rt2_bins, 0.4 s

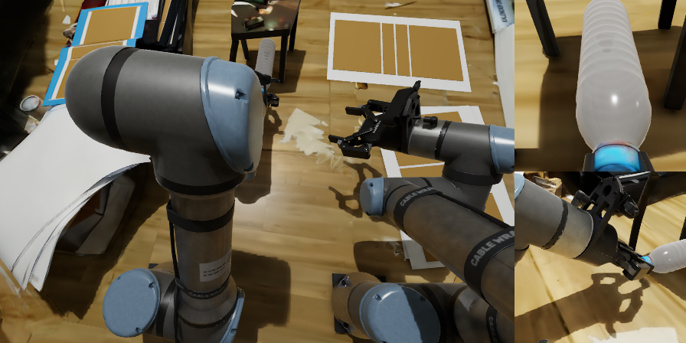R 411 -163 201, 43 75 -50, 87 -50 0, 87. L 613 40 43, 78 -7 -62, -9 -100 0, 31. Camera 80 -5 757, 34 5 -94, 5 -100 -3

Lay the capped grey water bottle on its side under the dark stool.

0 128 128 128 128 128 128 0 132 128 126 128 128 128 255
